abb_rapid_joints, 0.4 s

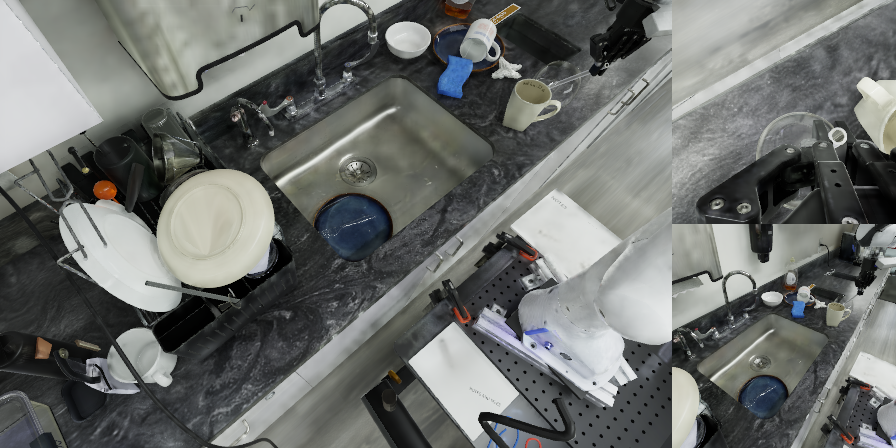R joints 3 3 -55 -119 4 118 -27, 334 -424 180, -3 4 -100, 47 88 2, 11. Camera 156 494 774, 36 -28 -89, -62 -79 0
MoveAbsJ [2.7,3.4,-55.3,-119.0,3.7,118.2,-27.2], vmax, fine, tool0;
g_MoveTo 10.6;

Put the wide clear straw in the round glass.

MoveAbsJ [2.4,5.8,-55.4,-120.4,5.6,122.4,-28.7], vmax, fine, tool0;
g_MoveTo 0.4;
